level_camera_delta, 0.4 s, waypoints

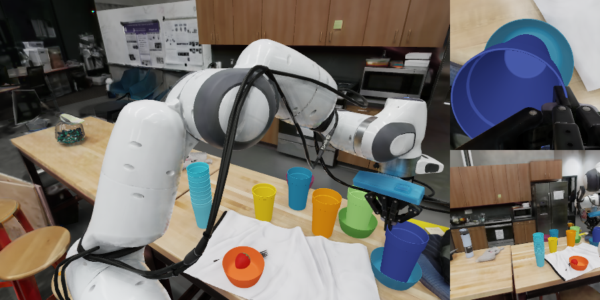R 410 507 533, 4 99 -11, -63 11 77, 3. Camera 660, -2 43 90, 100 5 0

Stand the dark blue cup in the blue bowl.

R504512505503501499529
